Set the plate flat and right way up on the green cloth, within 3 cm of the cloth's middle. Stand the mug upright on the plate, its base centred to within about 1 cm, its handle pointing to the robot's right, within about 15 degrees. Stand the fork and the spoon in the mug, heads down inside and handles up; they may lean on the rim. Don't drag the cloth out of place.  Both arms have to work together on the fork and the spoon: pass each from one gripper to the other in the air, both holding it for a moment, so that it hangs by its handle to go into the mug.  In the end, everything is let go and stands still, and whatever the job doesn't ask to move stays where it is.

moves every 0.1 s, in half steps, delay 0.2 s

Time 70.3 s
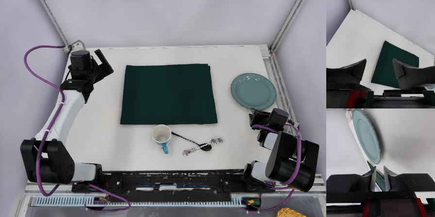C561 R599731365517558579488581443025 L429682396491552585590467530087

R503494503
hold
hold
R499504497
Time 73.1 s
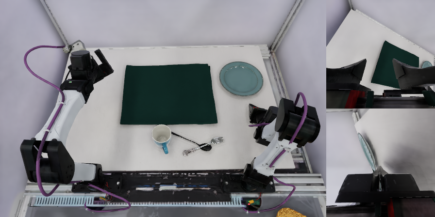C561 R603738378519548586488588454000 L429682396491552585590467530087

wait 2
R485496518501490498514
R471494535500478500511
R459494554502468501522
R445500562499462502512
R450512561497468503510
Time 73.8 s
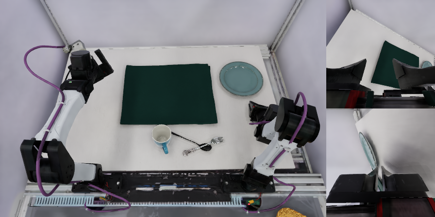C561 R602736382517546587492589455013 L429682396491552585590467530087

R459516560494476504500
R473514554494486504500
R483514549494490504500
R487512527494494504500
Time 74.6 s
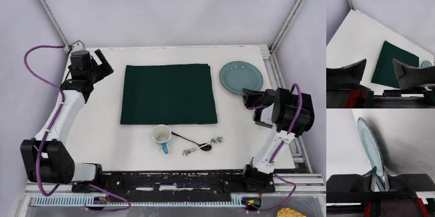C561 R597737398504547588499588453024 L429682396491552585590467530087

R489500501501496503476
R490498503501498503486
R492502499499498502494
R492504497499498502494
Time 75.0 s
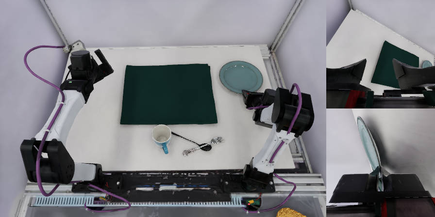C561 R597737398503547588499588453007 L429682396491552585590467530087

R492504497499498502494
R492504497
R492504497
R494504498
R495506496
R497506497
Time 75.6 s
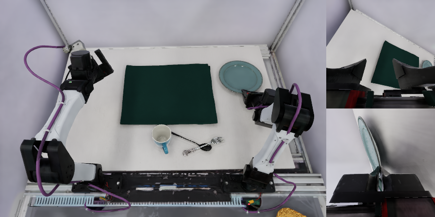C561 R597737399503546589498589454006 L429682396491552585590467530087

R497506497
R497504495
R497504495
R499504496
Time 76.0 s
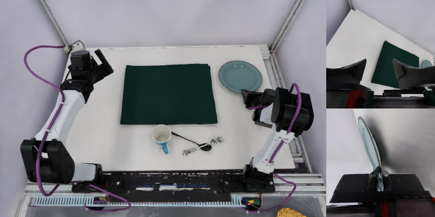C561 R596737399503546589498589454006 L429682396491552585590467530087

R497504495
R497504495
R497504495
R497504495
R499476496502500501494 L520504492499512504500
R499446497504500501494 L539510484496522507500
R497406497508500501494 L576520469492546516500
R498370499515500499494 L613528454488566523500
R489362507520498498495 L643532439486584529500
R483354520528494497495 L651528429485592531500
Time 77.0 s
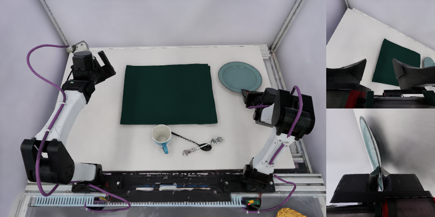C561 R595734397501549587498587451006 L434684394497554584593471522087

R455368533533488496495 L646530419487596533494
R430378539535480497495 L638534412486598535494
R398388546537472496495 L626538403486598535486
R378392547539468498495 L619542399484600535490
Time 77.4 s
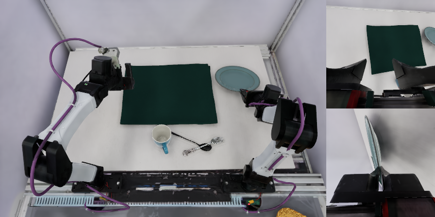C561 R589728393496553585499585447006 L457690385524562575597485482084

R368396542540466499495 L606546392484600535480
R364398538540466501495 L599546388485600533486
R364402532539466503495 L589544382485598531476
R362408527539466505495 L581542380483596530485
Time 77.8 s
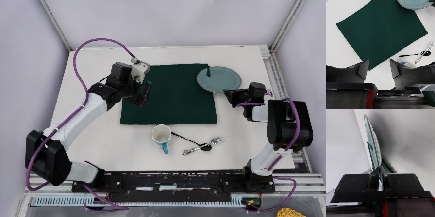C561 R568727393480553582508585447006 L475698370543574552580496440064

R364414521538468507495 L568534392485584526481
R365422520537468508495 L558530404486574523490
R366432514537468510495 L540520427490556516489
R366440509536470512495 L529512445492542510495
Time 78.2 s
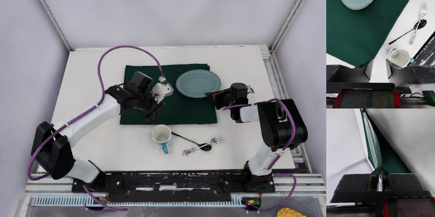C561 R548727389464552577518585451006 L487705355548583528551500414042

R373446506534472512495 L518500466494528504500
R381452502532474513495 L513494479496518501500
R408448511530482512495 L511490485498512499500
R432444521529488514495 L511492487497510497500
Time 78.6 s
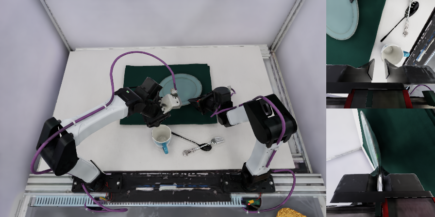C561 R525731382448550569527586457006 L491709346545588514530500405032

R459438535527496513495 L511492487497508497500
R478434541527502513495 L511492487497508497500
R483432543525502513495 L510492489499506497500
R485432544525504513495 L509492492
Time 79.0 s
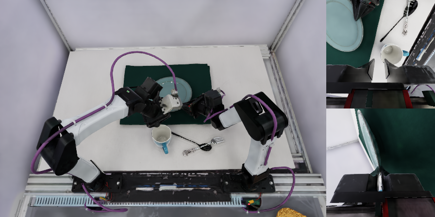C561 R516733379441549565530587461006 L491709345545588513528499404032

R485432544525504513495 L504496495
R485432544525504513495
R486432542525504513495
R489434539523504512495
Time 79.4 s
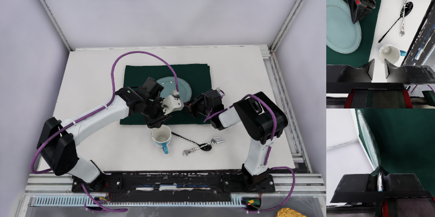C561 R516733379441549565530587461006 L492708344546588511526498403032

R493440533523504512495
R495448528520504509495
R497456522518504508495
R497460520516502508495
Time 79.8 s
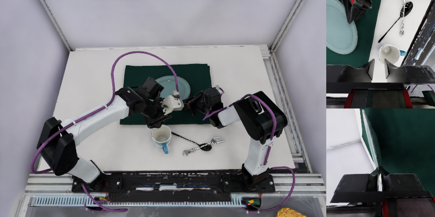C561 R515730381440546566528589464006 L492708344546588511526498403032

R496460518516502508495
R497466514513500504495
R499474510511500504495
R500482506508500503495
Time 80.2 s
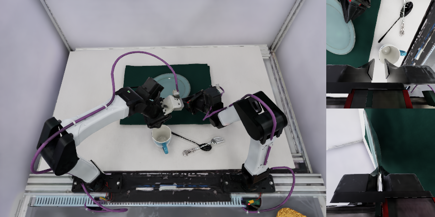C561 R514728383440543568527590466006 L492708344546588511526498403032

R501488504
R502492501
hold
hold
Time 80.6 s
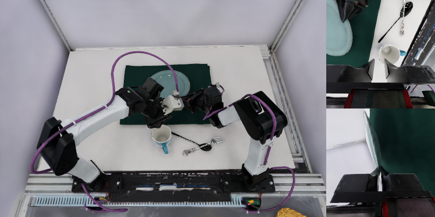C561 R514726384439538570525592470006 L492708344546588511526498403032

hold
hold
hold
R499504497
R499506497
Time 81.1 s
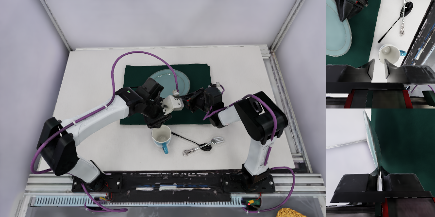C561 R514724384439537570524593471006 L492708344546588511526498403032

R501506498
R501526492 L513514504500504500500
R503548486 L527528509
R501562484 L527552509
R505578479 L525578508497504501500
R508580475491500495495 L513588504
R508568477491500495495 L508584503
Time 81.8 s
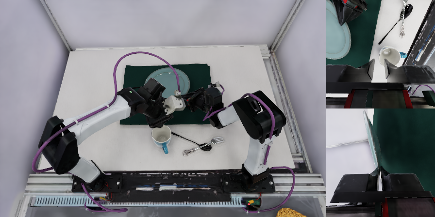C561 R513725385439534571523594474006 L495710345548587511525499403032

R506550483495500496495 L509556503
R504542487 L511534506
R504544487496500499514 L509522505
R506548483492500497500 L506522500
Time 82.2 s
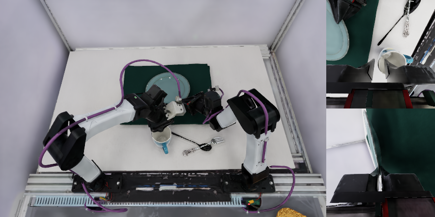C561 R514731384439536571524593473006 L495719344546588510524498403032

R506550481491500495509 L503524497
R508572475482502492500 L499524496
R510586470474500489504 L499522496497502503468
R513594468471500486505 L499516496497502503468
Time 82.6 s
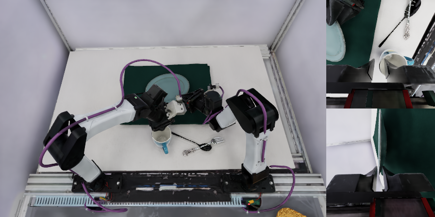C561 R513725386438526574519596482018 L496719345548587511524499403032

R513598468469500485500 L501506496500502500480
R513600467469502485500 L496504499499500502494
R513594468469502485500 L496504499499500502494
R512578470474502489500 L496504499499500502494
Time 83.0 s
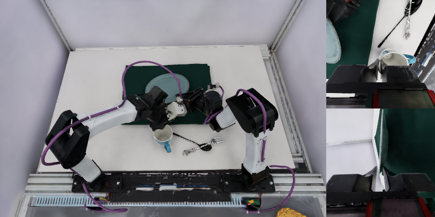C561 R513725387438526574519597483022 L496721345547588510524498403006

R507552479480500491500 L496504499
R506530487487502494500 L497504497
R504518493493502496500 L496504499
R504510495 L496504499
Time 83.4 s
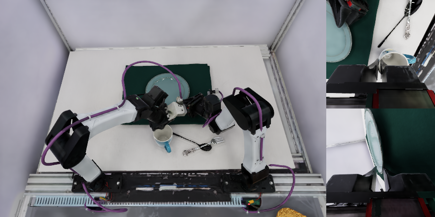C561 R514735383439535571523594474022 L496721345547588510524498403006

R502508494 L496502499
R503508497 L496504499
R503506499 L496504499
R503504499 L496502499
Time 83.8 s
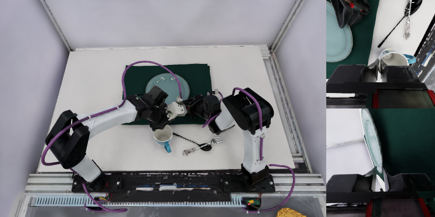C561 R514735382439536570524593473022 L496721345547588510524498403006

R503504499 L499502497
L498502499
L498502499
L496502499
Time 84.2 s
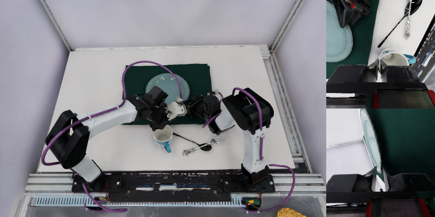C561 R514736382440537570524593472022 L496721345547588510524498403006

L496502499
L499504497
R518492479 L498474499
R536488457 L498446499
R546480440503494499500 L497426509499494502494
R543466443510486497500 L501408522500488500494
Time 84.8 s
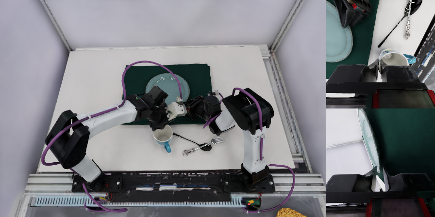C561 R515737381440538570525592471022 L496721345547588510524498403006

R531452441522464486500 L510406563504468493494
R517446430532442475500 L511416597508448490494
R508446414538422462500 L506436637508420490494
R504458400539410454500 L498448666508400490494
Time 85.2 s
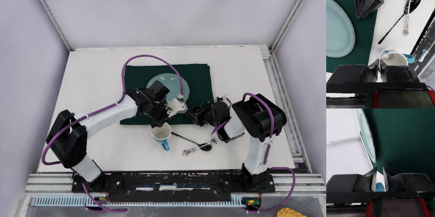C561 R522734370438540567530591473022 L495715347542590509527497404006

R506476390532406450500 L497452683510388491494
R506490388526406448500 L499450690513384487494
R506492394526406448500 L500450688515384486494
R509490398528406448500 L497454683515384486495
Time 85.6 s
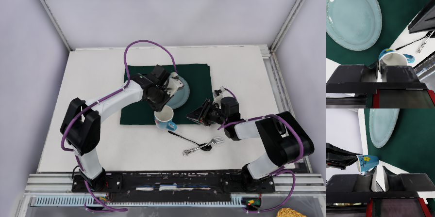C561 R523724361425540553549587502022 L493715365533592522558499419006

R512494396528402448500 L495454665517394487494
R511496394529400446500 L490450659523402489494
R511500398529398446500 L483444630524420491494
R513502405529398446500 L482438602522436491494
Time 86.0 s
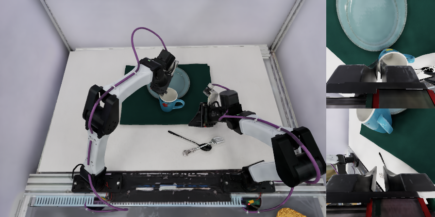C561 R524719349421556526562566542022 L494719390515593534591500459006

R519508420531400447500 L483440570522456493494
R522514434533402446500 L483440549520468492494
R525526445532404443500 L486440542520476492494
R526534454533406441500 L488440542522480493494
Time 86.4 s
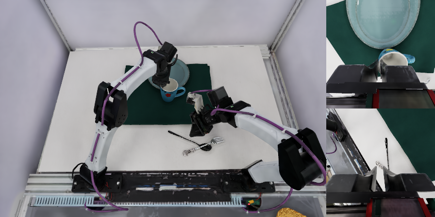C561 R522717337431572501545542579022 L494719400505592538598502482006

R525534464534408442500 L488440542522484493494
R524532472536408445500 L490440543522484493494
R524526481534414448505 L492442542520486492494
R523524487532418450505 L495446539520490492494
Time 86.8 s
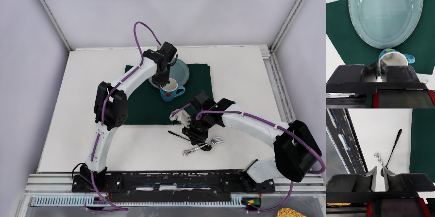C561 R522722329455589488511519598022 L493719400503592539599502485006

R521516494526436460505 L501458528515494492494
R517510499520450467500 L506476513510498495494
R515502505512470479500 L511480504506502494494
R511498506504484487500 L514482503506502494494
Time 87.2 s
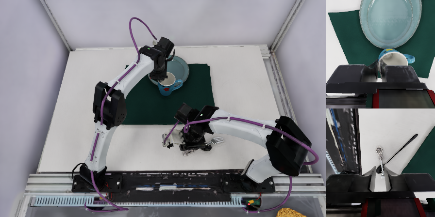C561 R523726324480597490475505597027 L490715405502590544600502492006

R507496504501492492500 L512482502506502496494
R504496501498494493500 L512484502504502495494
R502496501497496495500 L506486500
R503496499495496496500 L505486497
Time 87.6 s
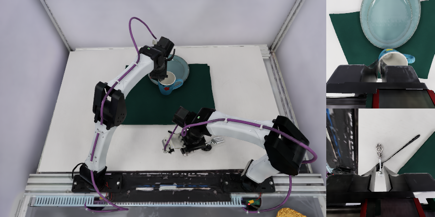C561 R525726325486599494468501595027 L490714406502589546600502492006

L505488497
L502494494
L499502489
L498506489495502503494
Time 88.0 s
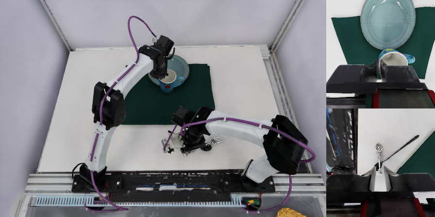C561 R524726326487599494466502594027 L491712407504587548600500492006

L498508489495502503494
R496500499 L498508489495502503494
R494500498 L499506489
R496500499 L499506491
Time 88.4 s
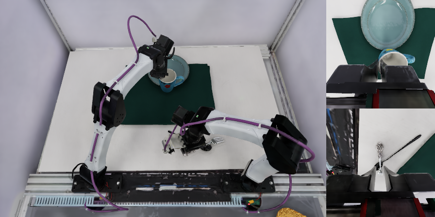C561 R525726325488599492465503594027 L491712407504587549600500493006

L500506494
L501504496
L503502497
L503502499
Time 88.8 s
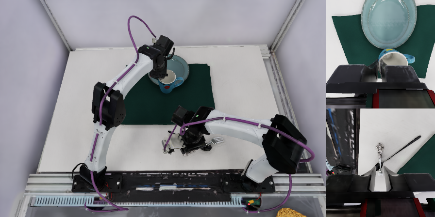C561 R525726325488599492465504594027 L491712406503588547600501492006

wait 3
R492496510498514506500 L485486482
R483492520494528511500 L469470466
R464486536486552523500 L435456448
R447482552481570532500 L413444445
R435480560478584539500 L380454455
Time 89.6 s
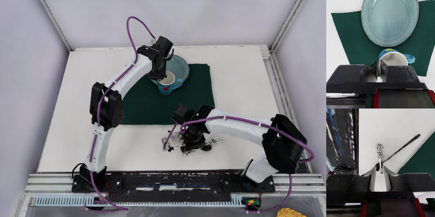C561 R525726325486599491468504595027 L490712404503589546600501492006

R426478562476588545500 L357472468
R422476562476592547500 L339496477
R419472565475592549500 L339510477
R421472572475594549500 L360514478
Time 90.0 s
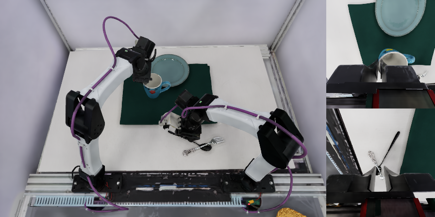C561 R519723335467594490508513599027 L471701392504588547600500492006

R424472580476594551500 L379512478501508498494
R433474591476596551500 L413512488501510498494
R442480596478596552500 L439514492501510498494
R458490600476596551500 L470520500499508497494
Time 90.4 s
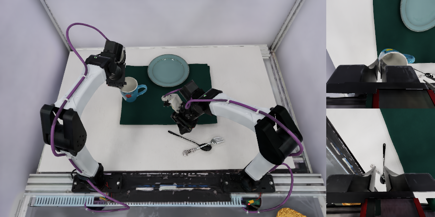C561 R512721344448585499547530583027 L447699387502588547600501496006

R468500599474596550500 L490526503497508497494
R478500609474596550500 L500526506497506497494
R484498617478596552500 L500526506
R495500627481596550500 L500526506
